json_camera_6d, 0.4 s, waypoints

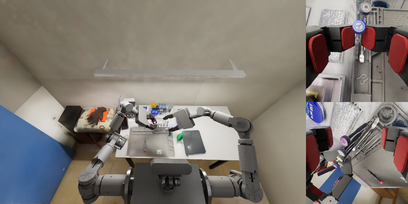R 154 229 1261, -60 35 72, 41 91 -10, 106. L 29 237 1269, 60 48 64, 1 79 -61, 3. Camera 1219, 0 -63 -78
{"right": {"position": [0.154, 0.229, 1.261], "rotation": [0.691, -0.236, 0.683, 0.410, 0.906, -0.102], "gripper": 0.106}, "left": {"position": [0.029, 0.237, 1.269], "rotation": [0.802, -0.370, -0.469, 0.011, 0.794, -0.607], "gripper": 0.003}}

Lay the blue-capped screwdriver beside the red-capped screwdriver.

{"right": {"position": [0.154, 0.229, 1.261], "rotation": [0.691, -0.236, 0.683, 0.410, 0.906, -0.102], "gripper": 0.106}, "left": {"position": [0.029, 0.237, 1.269], "rotation": [0.801, -0.366, -0.473, 0.007, 0.797, -0.604], "gripper": 0.000}}
